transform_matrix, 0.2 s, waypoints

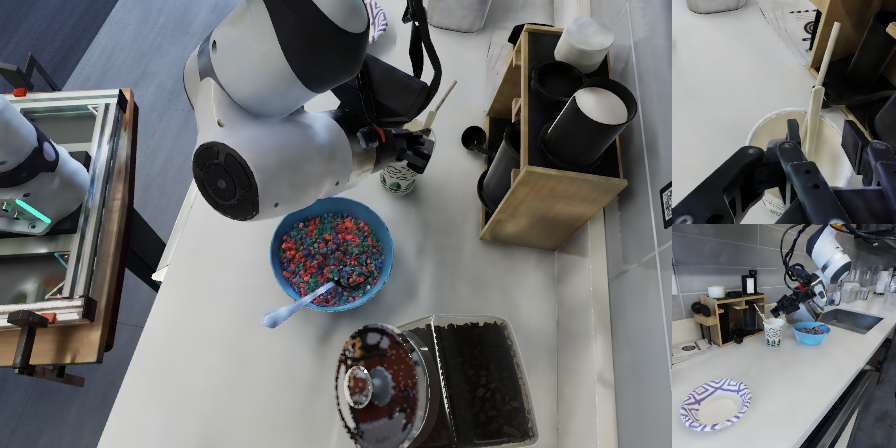R 635 -80 146, 60 56 -57, 72 -69 8, 37. Camera 512 -469 651, 2 45 -90, 100 -7 -1
matrix: 0.352 0.718 0.601 0.635 0.459 -0.691 0.558 -0.080 0.816 0.079 -0.572 0.146; gripper: 0.037

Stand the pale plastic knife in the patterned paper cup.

matrix: 0.352 0.719 0.599 0.633 0.460 -0.690 0.558 -0.082 0.815 0.079 -0.574 0.149; gripper: 0.036
